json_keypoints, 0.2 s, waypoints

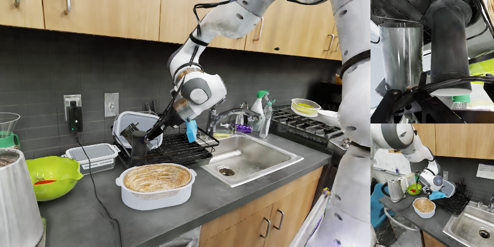R 653 -8 290, 62 42 -66, -56 83 0, 77. Camera 29 532 615, 60 -74 -30, -76 -65 8
{"arm": {"points": [578.0, -58.2, 369.9, 679.6, -48.3, 290.5, 625.7, 31.7, 290.0]}}

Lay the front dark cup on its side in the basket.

{"arm": {"points": [596.6, -49.7, 350.1, 697.4, -42.0, 269.6, 644.3, 37.9, 268.0]}}
